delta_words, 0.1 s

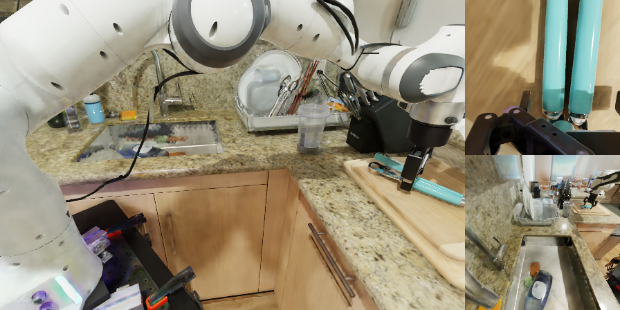R 451 337 492, 9 100 3, -74 8 -67, 89. Camera 385, 0 47 88, 100 0 0

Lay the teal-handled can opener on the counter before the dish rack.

R right 8 down 2 away 2 cw 1 tipright 1
